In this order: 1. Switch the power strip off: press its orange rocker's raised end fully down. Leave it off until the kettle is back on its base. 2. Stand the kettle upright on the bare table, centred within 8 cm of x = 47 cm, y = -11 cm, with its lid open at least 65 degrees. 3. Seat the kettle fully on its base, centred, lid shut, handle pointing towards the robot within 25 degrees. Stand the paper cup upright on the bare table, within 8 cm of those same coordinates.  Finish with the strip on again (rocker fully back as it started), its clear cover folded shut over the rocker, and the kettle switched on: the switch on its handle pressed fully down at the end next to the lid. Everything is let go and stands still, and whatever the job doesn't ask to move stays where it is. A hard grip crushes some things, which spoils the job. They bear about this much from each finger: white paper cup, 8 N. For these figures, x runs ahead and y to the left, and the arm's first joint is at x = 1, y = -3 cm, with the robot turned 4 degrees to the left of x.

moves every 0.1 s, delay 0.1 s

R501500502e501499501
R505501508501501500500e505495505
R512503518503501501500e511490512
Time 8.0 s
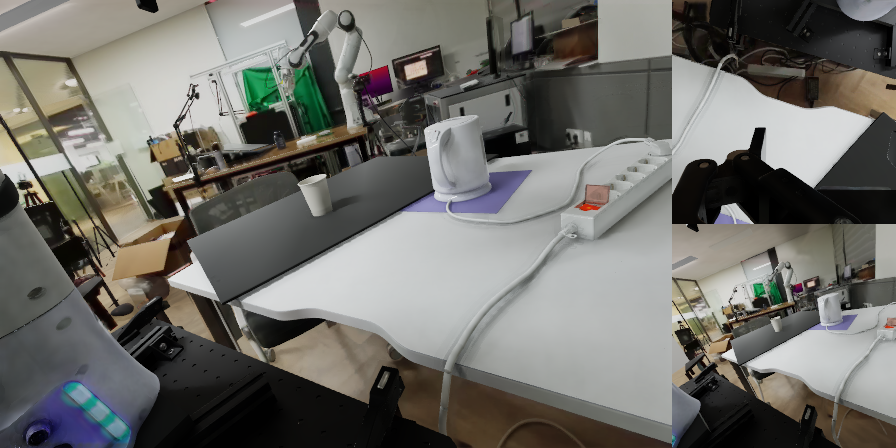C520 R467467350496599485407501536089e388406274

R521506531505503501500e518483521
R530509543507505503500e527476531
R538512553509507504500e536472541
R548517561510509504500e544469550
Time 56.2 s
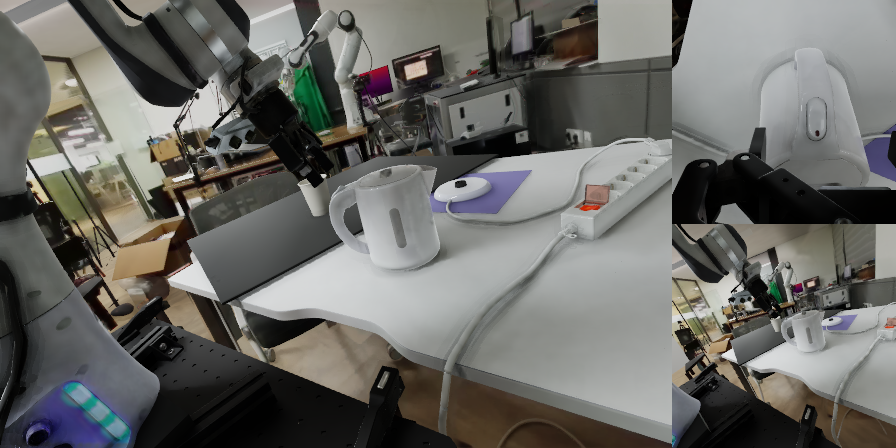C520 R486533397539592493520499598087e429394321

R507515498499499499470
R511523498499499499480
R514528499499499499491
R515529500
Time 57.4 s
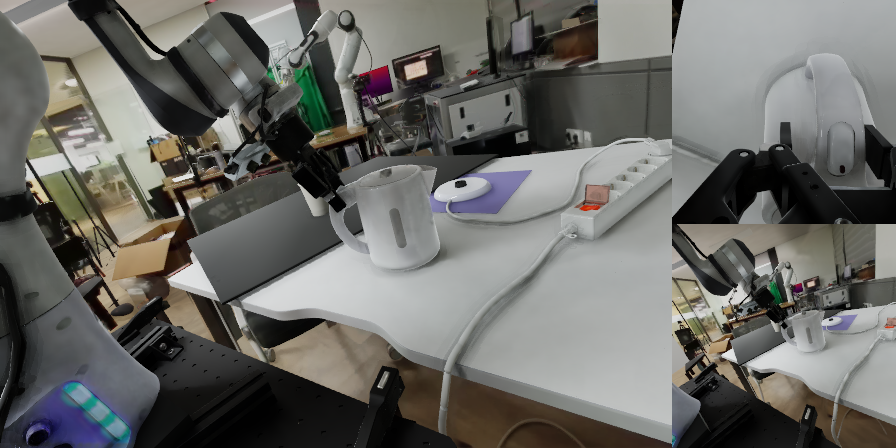C520 R490544394540591492520500598055e425397337

R508512507
R507510507
R506508507
R506506507
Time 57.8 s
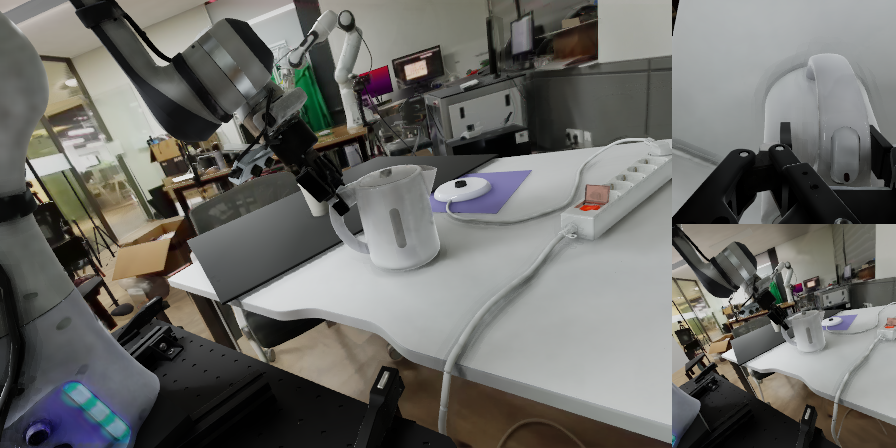C520 R491546394540591492520500598055e424398341

R505505508
R505504508
R504504506
R503503504
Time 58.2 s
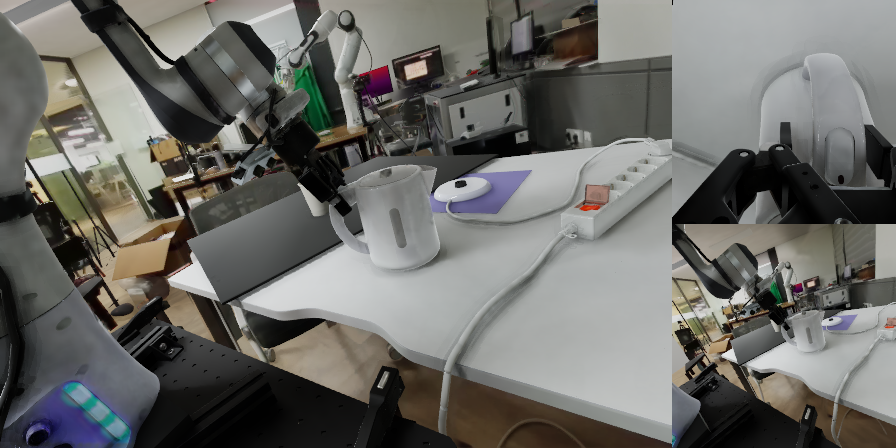C520 R492547395540591492519500598055e423399343

R502502501
R500501500
hold
hold
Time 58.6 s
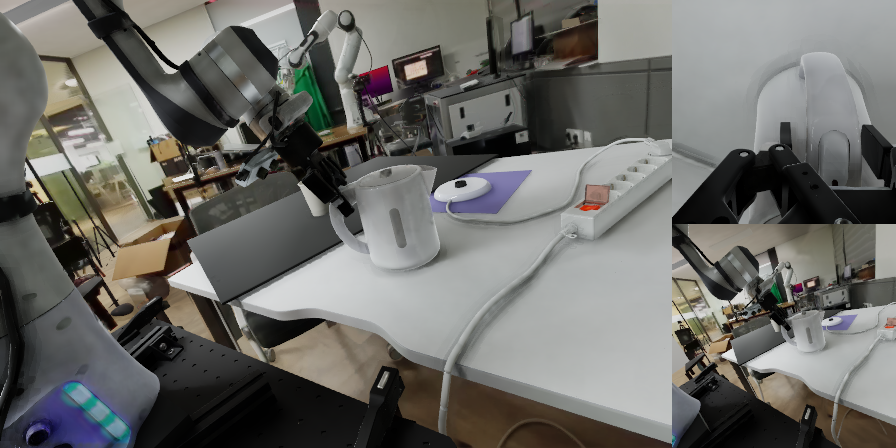C520 R493548396540591492519501598055e423400345

hold
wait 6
R499499500501500501460
R499499500501500501460
R499499499501500501460
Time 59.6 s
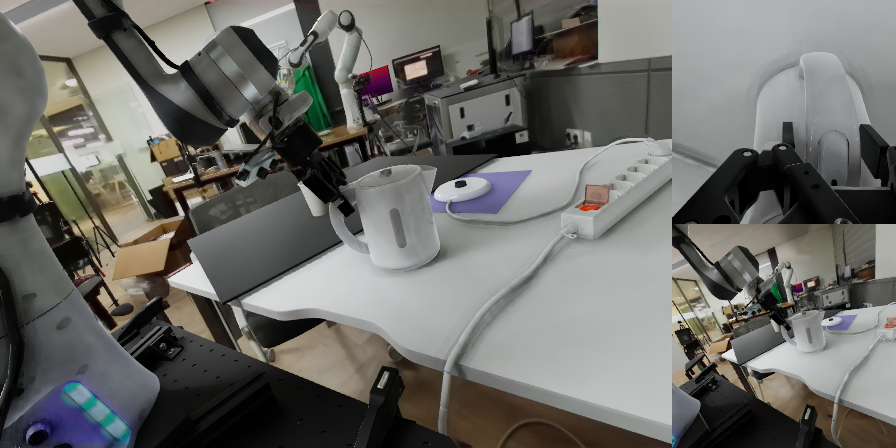C520 R493548396540591492519500598042e423400345

R499500499500500501460
R498500499500500501469
R498501499500500500479
R499501499500499500481
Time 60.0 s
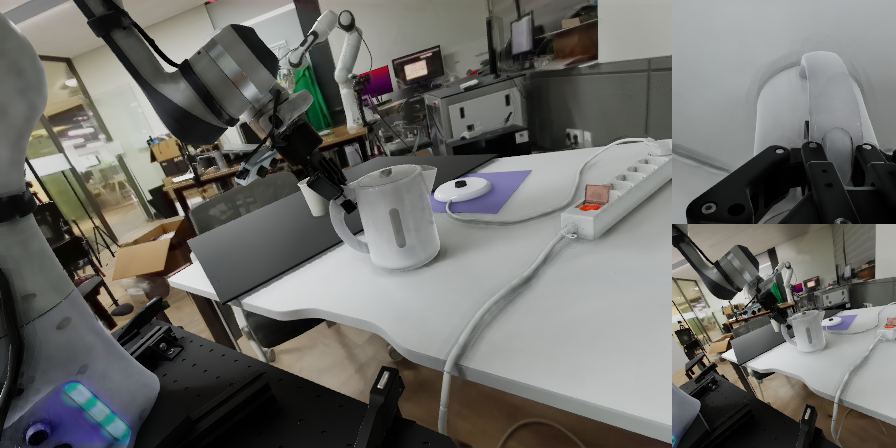C520 R493547396540592492519500598019e423399344

R499501499500499500481
R499501499500499500481
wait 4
R500498499
R500496499
R501489499
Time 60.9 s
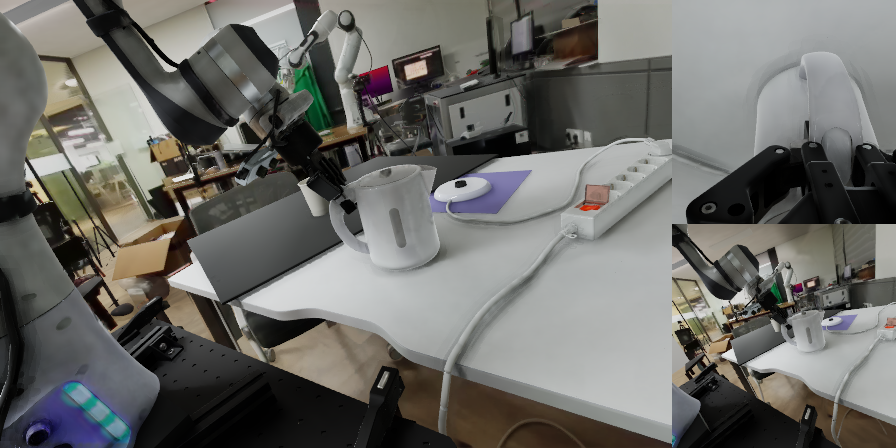C520 R492547396539592493518500598019e423399344

R503482499
R504472500
R505462501
R505462502
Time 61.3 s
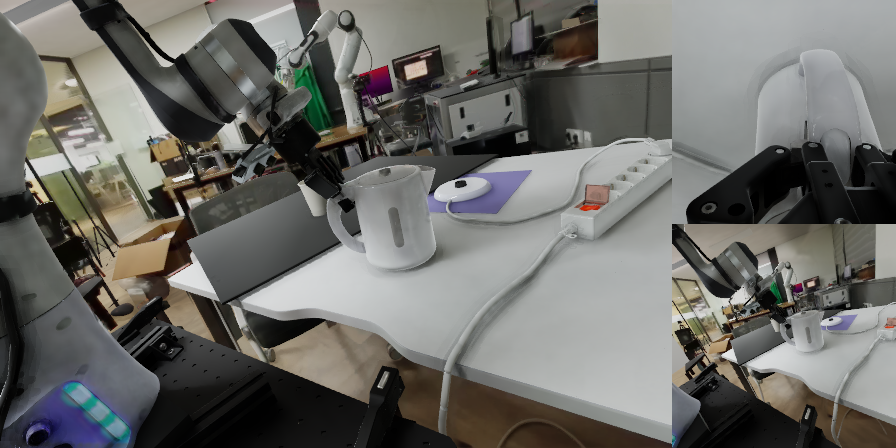C520 R492544395539592493518500598019e425397339

R505464503
R505473502
R505481502
R506486502
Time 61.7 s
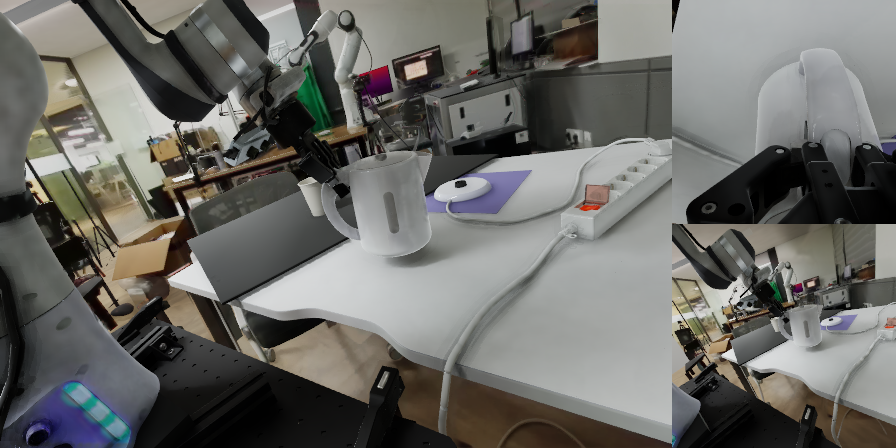C520 R491538395538592494518499598019e427395330

R507489503498501498490
R509489503498501497490
R509489504498501497490
R509489505499501497490
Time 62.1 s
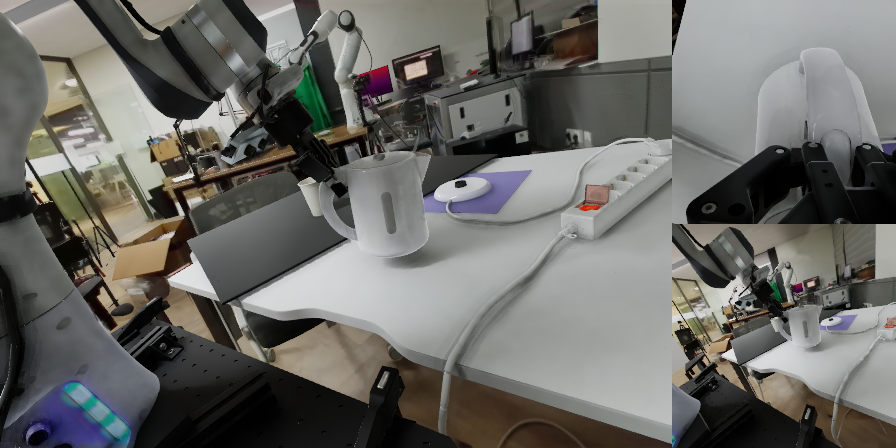C520 R491538394538592493518500598018e427395328

R508491505
R506494504
R503498501
hold
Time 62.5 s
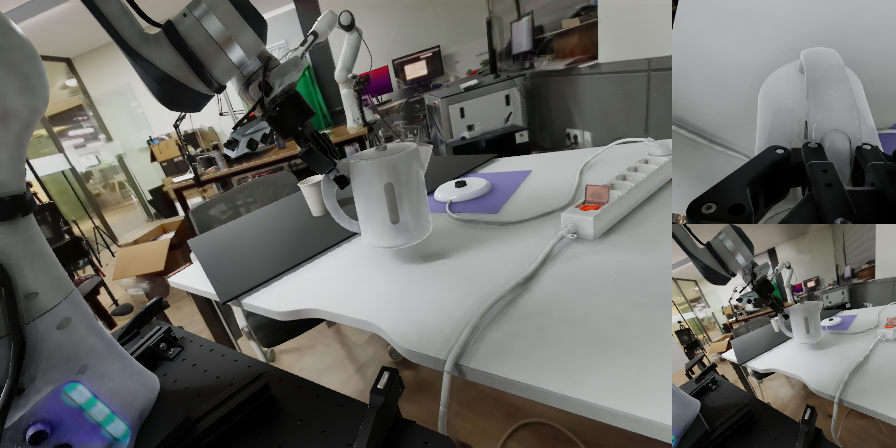C520 R493535396540592493518500598018e428395327

hold
hold
hold
hold
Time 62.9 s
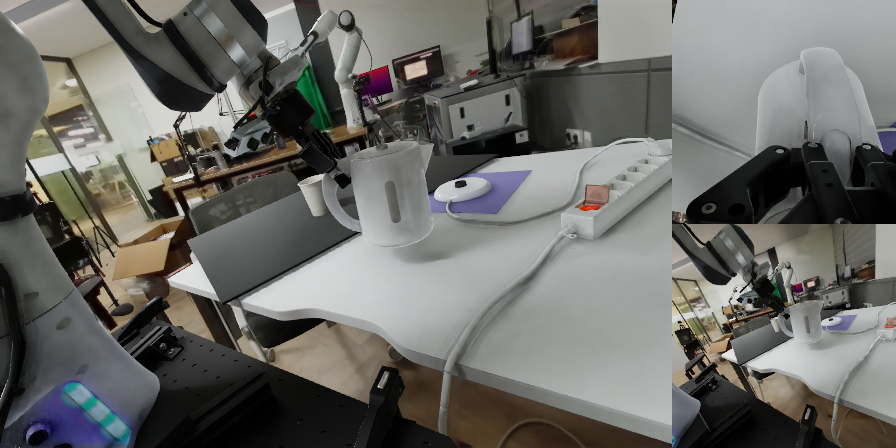C520 R493535396540591493518500598018e428395327

R499502500
R499502500
hold
hold
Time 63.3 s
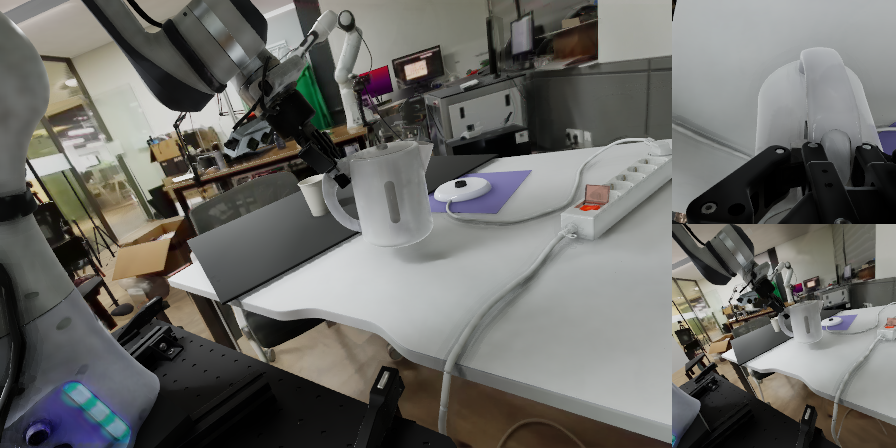C520 R493535396540591493518500598018e428395327

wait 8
R503499503501499500490
R506499505501497500490
R514499511501492500490
R522499516500488500490
R534498521500482499490
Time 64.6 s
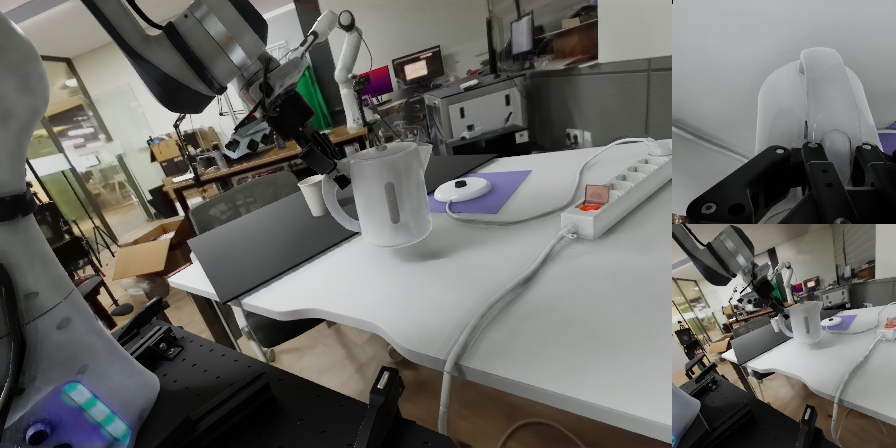C520 R494536398540592495513499599018e427395330

R543498524500479499490
R538498519499483499490
R540499520499482498490
R540499524499480498490
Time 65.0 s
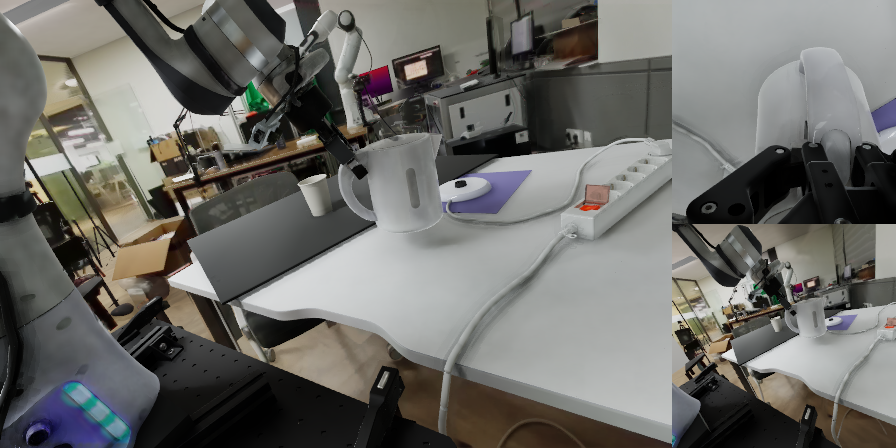C520 R502535403541591502498499600018e427397336

R535499522500482498490
R539499523500480498490
R542498525500479498490
R537498521501482499490
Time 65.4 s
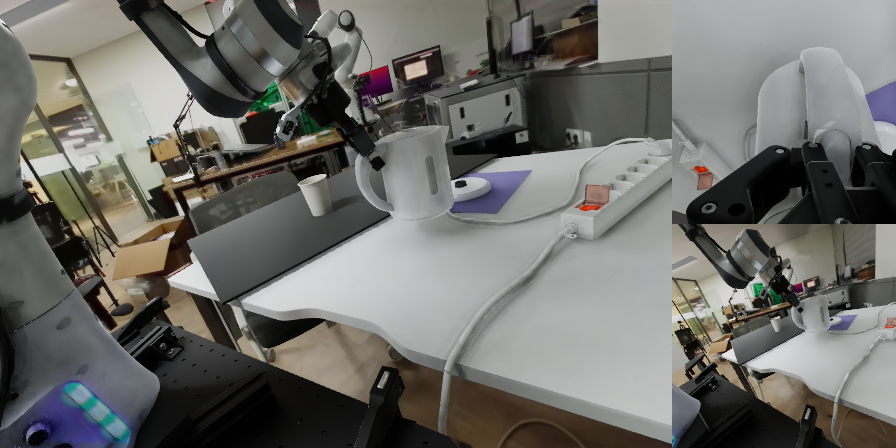C520 R512535411540591510477499597018e429400343

R540497523501481498490
R542497524501479498490
R536496521502481498490
R540496523502480498490
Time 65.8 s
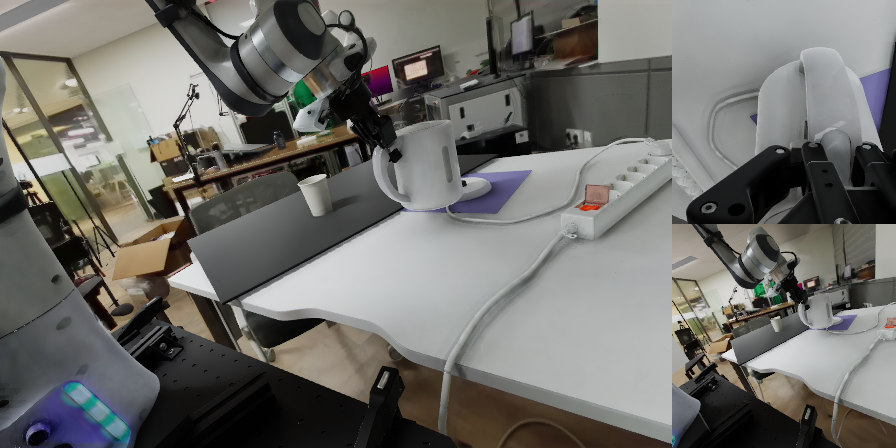C520 R520535417538591516461500592018e435403346

R542495525502479498490
R537495522502482498490
R540496523503482498490
R541497525502481498490
